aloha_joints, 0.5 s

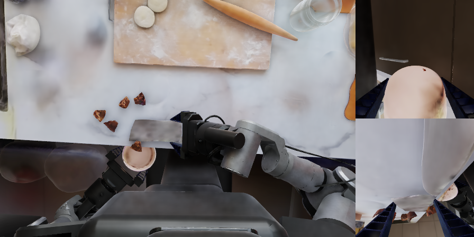R joints -10 -36 51 -133 -38 70 64, 135 35 21, -2 54 -84, -100 2 3, 72. L joints 20 35 -59 -47 15 -74 -82, 34 162 -88, 67 -67 -31, 71 71 0, 98. Camera 294 -8 849, -14 3 -99, -1 -100 -3
[0.341, 0.606, -1.036, -0.822, 0.267, -1.289, -1.429, 0.95, -0.166, -0.621, 0.881, -2.316, -0.663, 1.220, 1.120, 0.69]

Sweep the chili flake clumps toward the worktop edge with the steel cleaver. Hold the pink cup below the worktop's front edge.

[0.341, 0.607, -1.036, -0.824, 0.267, -1.289, -1.430, 0.55, -0.288, -0.622, 0.856, -2.376, -0.747, 1.324, 1.089, 0.30]
